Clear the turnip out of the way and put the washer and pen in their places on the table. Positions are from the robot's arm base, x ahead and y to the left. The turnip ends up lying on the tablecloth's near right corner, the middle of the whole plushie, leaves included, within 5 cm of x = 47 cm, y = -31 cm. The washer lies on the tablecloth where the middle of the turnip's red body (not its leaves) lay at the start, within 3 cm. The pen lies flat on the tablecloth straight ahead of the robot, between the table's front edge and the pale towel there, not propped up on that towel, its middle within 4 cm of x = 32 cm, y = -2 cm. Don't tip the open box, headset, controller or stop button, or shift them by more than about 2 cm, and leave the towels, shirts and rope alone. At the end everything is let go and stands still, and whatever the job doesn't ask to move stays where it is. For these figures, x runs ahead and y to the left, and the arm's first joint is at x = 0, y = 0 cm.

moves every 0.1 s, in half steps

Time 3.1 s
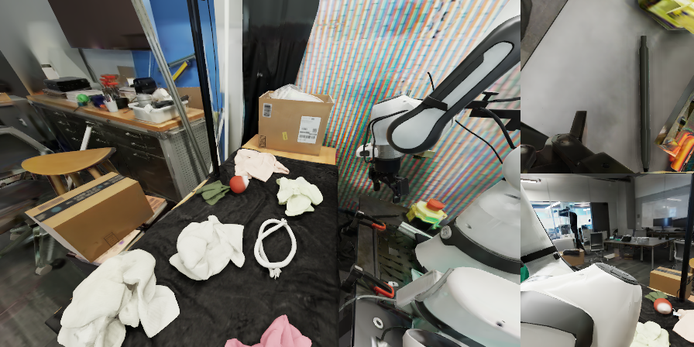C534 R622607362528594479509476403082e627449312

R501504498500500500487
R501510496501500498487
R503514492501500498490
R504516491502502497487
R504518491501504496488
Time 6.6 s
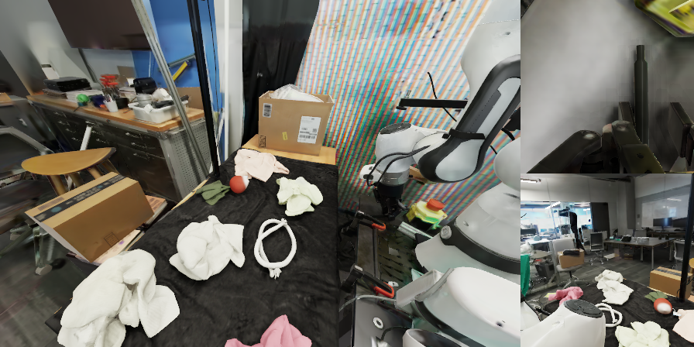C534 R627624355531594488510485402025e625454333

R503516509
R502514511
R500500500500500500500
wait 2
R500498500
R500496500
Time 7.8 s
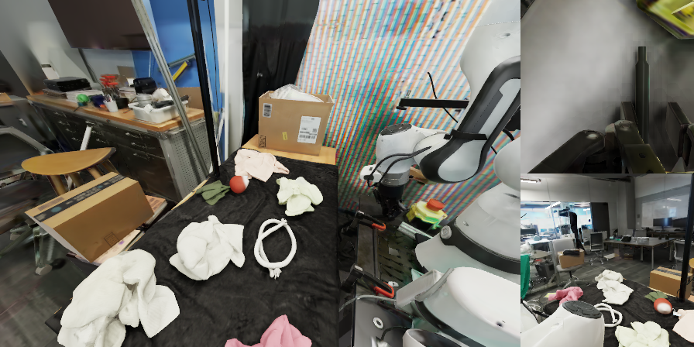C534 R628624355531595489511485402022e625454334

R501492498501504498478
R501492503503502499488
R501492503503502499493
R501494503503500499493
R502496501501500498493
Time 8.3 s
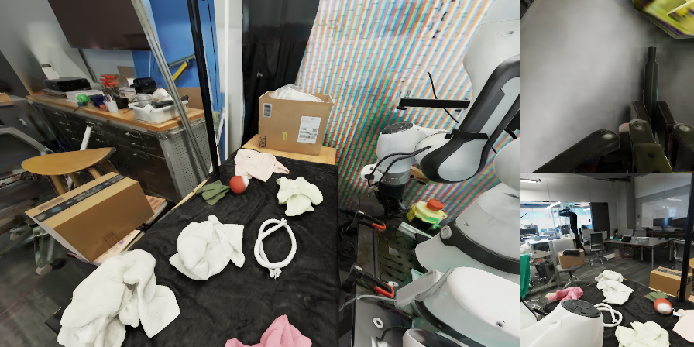C534 R627623355530595489510485402007e625454332

hold
hold
hold
hold
R499490504497500498493
R494478508494500498493
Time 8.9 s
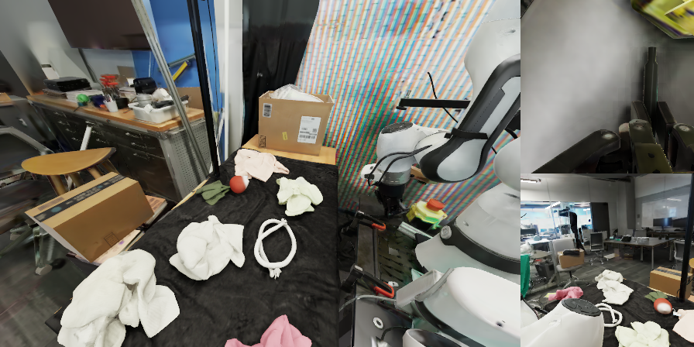C534 R627623355530594488509484402007e625453331

R487464515492500497493
R485452522494498498493
R479436527494496498493
R473422533496496499493
R467414538497494498493
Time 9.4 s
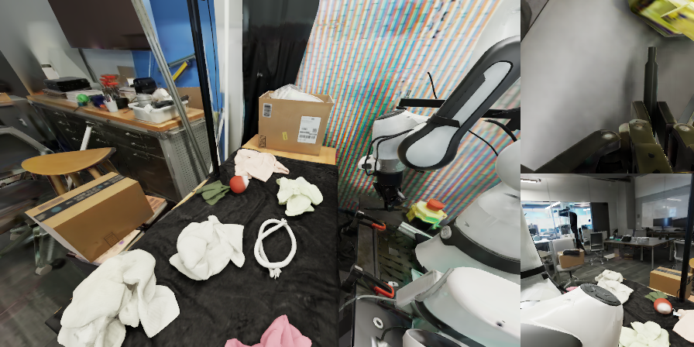C534 R625614358531593481507478403007e625451319

R462408542497494498493
R470432533
R478458521
R486482510
R489494505
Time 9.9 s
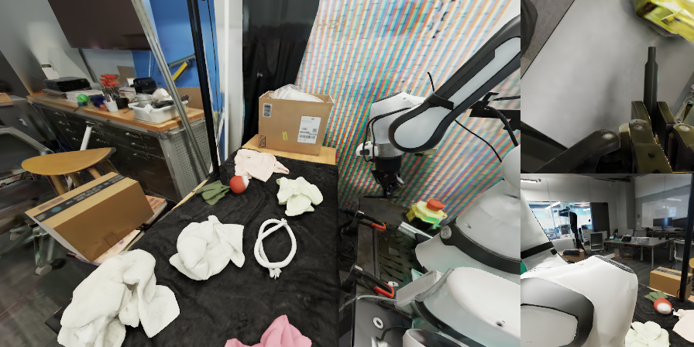C534 R622604362532593482509478403007e627449307

R491498503
R489498505
R489498505
R493500507
R497500505
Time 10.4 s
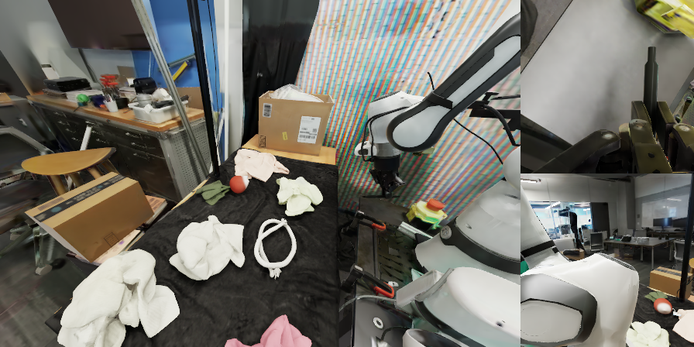C534 R621604362532593482510477403007e627449307

R501502503
R502504501
R502504501
R500504500
hold
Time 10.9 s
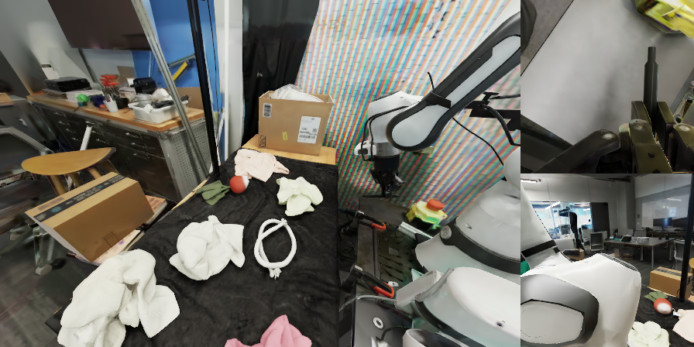C534 R621604362532593481509477403007e627449308

hold
hold
hold
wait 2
R484494506502492501493
R467488514502484501493
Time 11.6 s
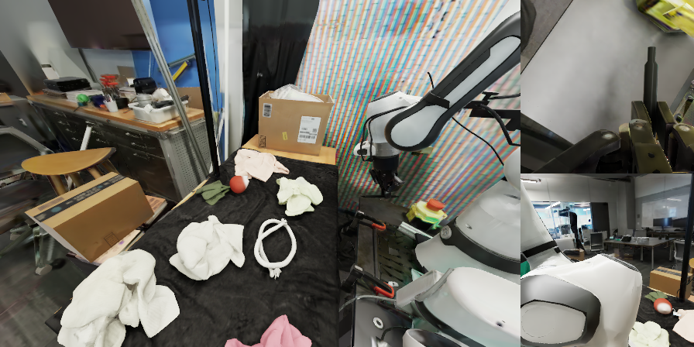C534 R620604363532593481511477403007e627449309

R442480521502470501493
R424472523502460501493
R439476515502468501493
R436478509502466501493
R432478504502462501493
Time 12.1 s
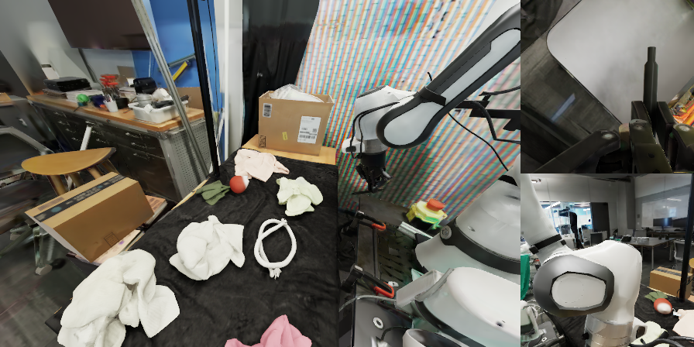C534 R609601366534594489529479407007e626449308

R422478498502454501493
R413480489502450501493
R411484478502450501493
R411488471503450502493
R413494465503450502493
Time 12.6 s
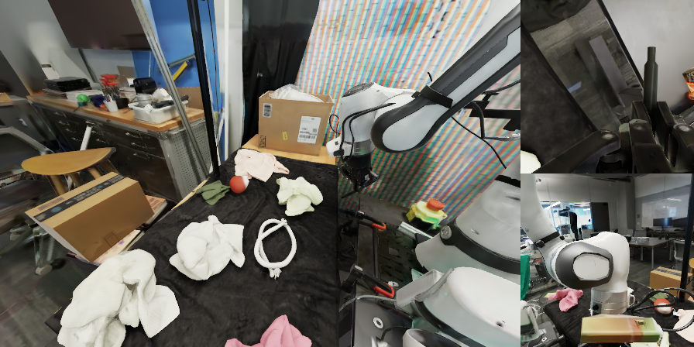C534 R591599364535594501557480421007e624449306

R413498461502450504493
R437500472502464504493
R436502473504462505493
R430506472504460505493
R444506479504468505493
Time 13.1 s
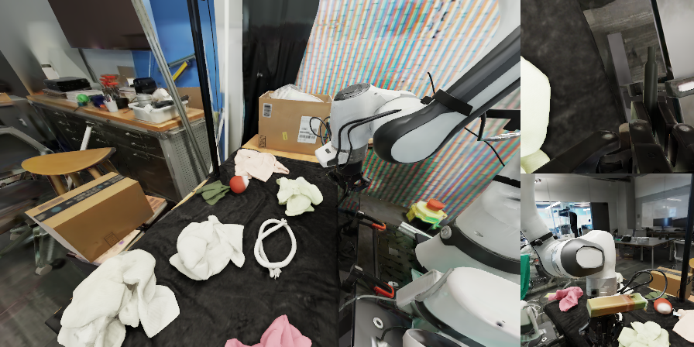C534 R579599357532594510575481437007e623449304

R436508476502464504493
R429508473502458504493
R442508482502466504493
R439520480503464502493
R439534480505462503493
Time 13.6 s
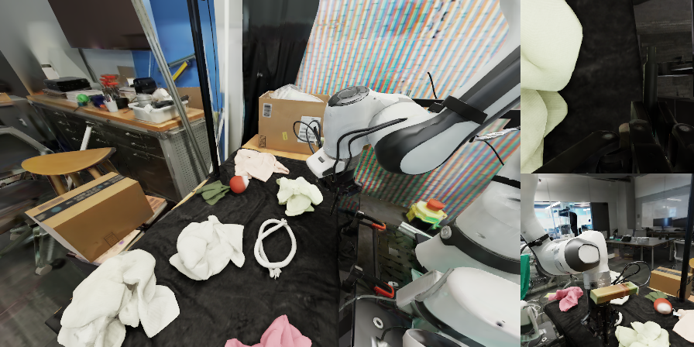C534 R568599352528594518587483454007e620450305

R453560490502466504493
R472580495502476504493
R486572500498488503493
R497570505498496503493
R498562511
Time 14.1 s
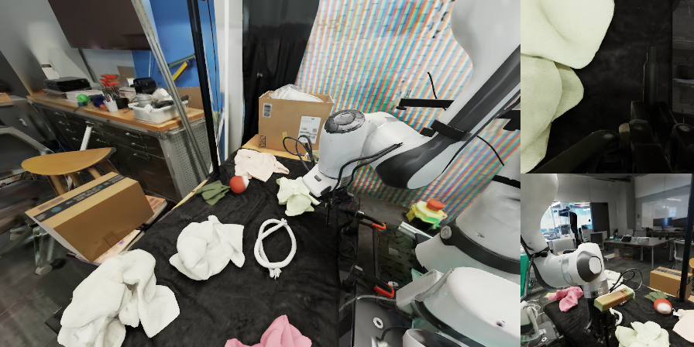C534 R565610352526594523592483466007e611452315

R498556513
R499546509497502505493
R498540506497502505493
R497534505498500506493
R497530505498500506493
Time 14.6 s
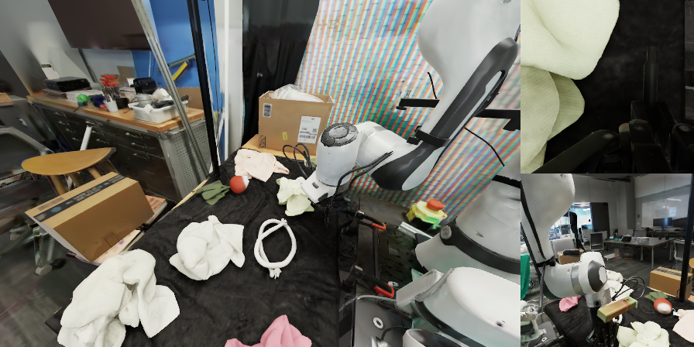C534 R566617354526594523592483466007e606455323

R496524502498500506493
R496522499497500508493
R496522499497500508493
R497524501498500506493
R497522501498500506493
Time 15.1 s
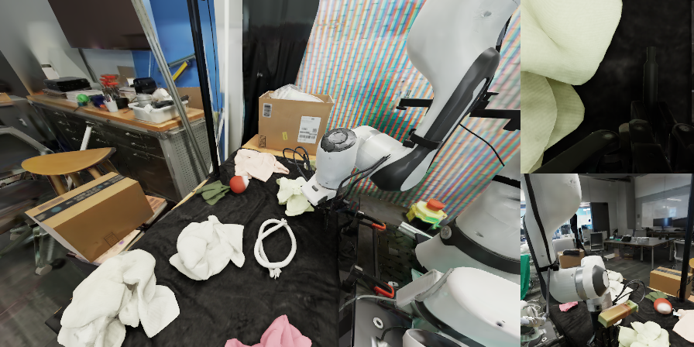C534 R567620355526594523592483466007e603457327

R496518499498500506493
R495512497497500508493
R493508496497500508515
R493506496497500508515
R493504496498500506514
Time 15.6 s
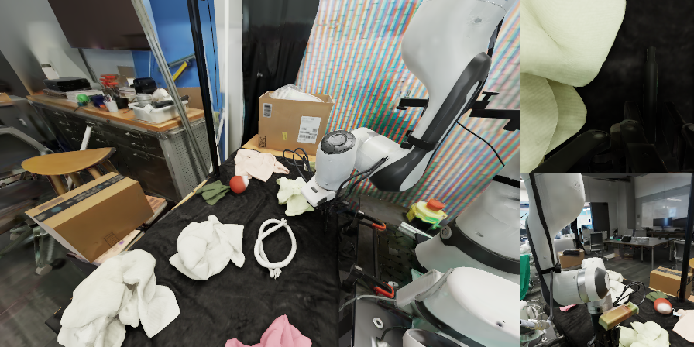C534 R567621355526594523592483466016e602458328

R498504496498502506505
R501502496
R501502496
R503500495
R503500495
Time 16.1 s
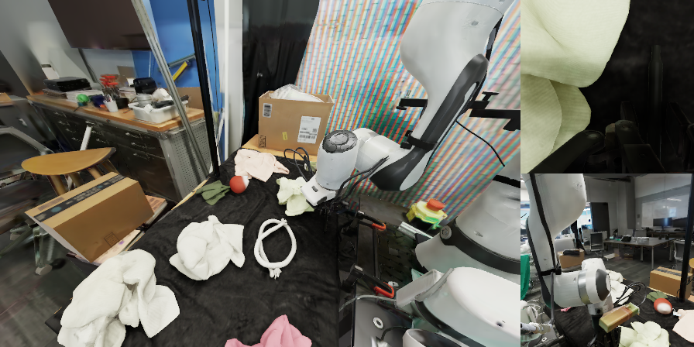C534 R566622355523595522593485465022e602458330

R503498495
R502498497
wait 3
R499496502
R499496502
R499496502
R501496503
R501496503
R501496503
R501496503
hold
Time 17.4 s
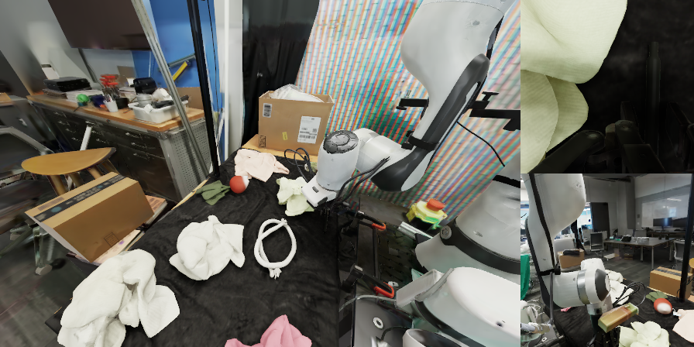C534 R566622354523595522593485465022e603458329

hold
hold
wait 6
R494474494
R486450488
R477408480501498498509
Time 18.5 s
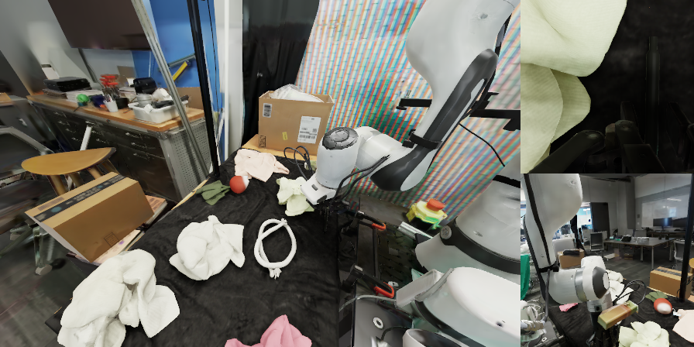C534 R565620353523595521592485464022e604457328

R475376476504496498508
R464356483504500501516
R455350489506502506509
R439384505504510512516
R427420518502516518511
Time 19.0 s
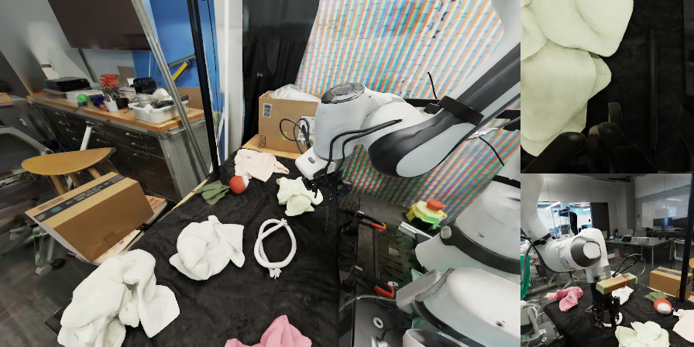C534 R556597351520596521591490460043e618450305

R425456524498520518507
R418484532495524518506
R410502540493528522506
R413512540491526520500
R403522543490528522506
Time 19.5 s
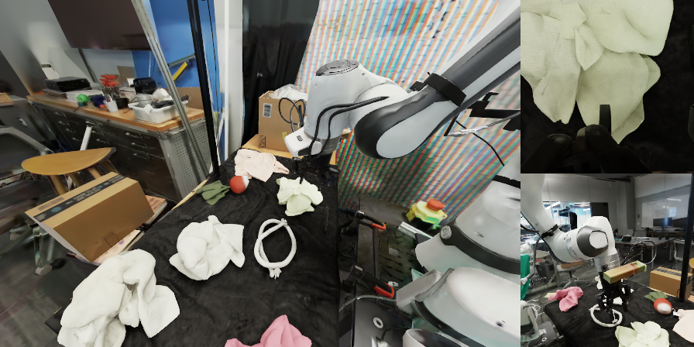C534 R545590357511597521587501450053e618450305

R398526544489530524505
R401526542490528525500
R398526544490530525505
R395526547490530525506
R402526545492528523500
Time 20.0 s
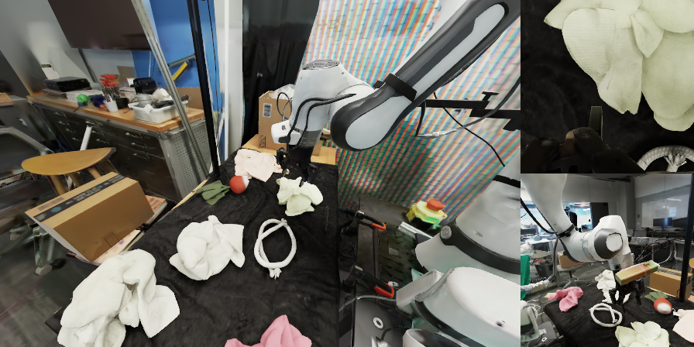C534 R530591365498599517575513435064e611452315

R400526548492528523505
R398528551493530524505
R404526549494526523500
R400528551494526523506
R398530551493528524506
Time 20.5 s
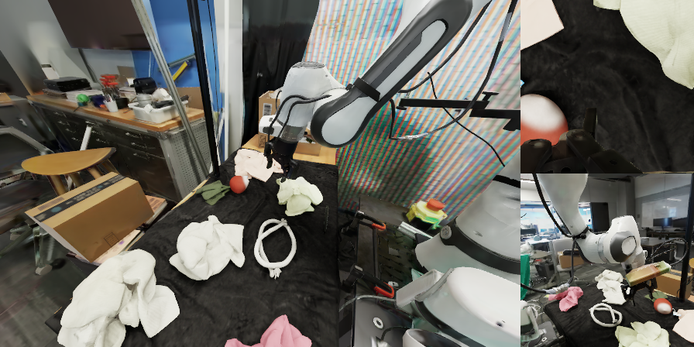C534 R515592373486598516561521423073e605455324

R404528549494526523500
R400532551494526523505
R396534550495524521505
R394536549495524521500
R391542547498520518500
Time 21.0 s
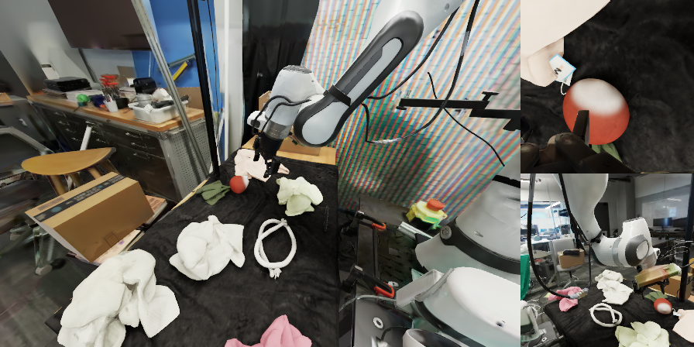C534 R501592381475595517544527414080e599461332

R390548549497518515500
R392552545497514512500
R410550536499510509500
R420550533499506504500
R430550528
